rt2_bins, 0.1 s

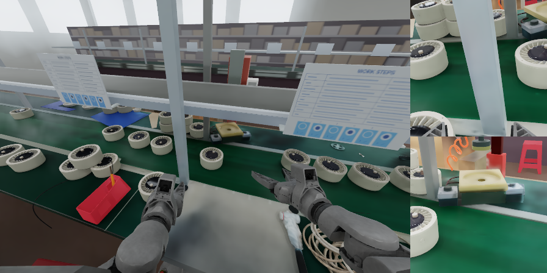R 313 -233 194, 91 12 -40, 13 -99 -2, 119. L 272 144 178, 89 3 -46, -5 -98 -17, 52. Base. Camera -116 26 643, 84 0 -54, 0 -100 0

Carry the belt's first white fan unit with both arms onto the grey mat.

0 136 128 122 129 129 130 2 132 117 122 139 131 123 172 128 128 128
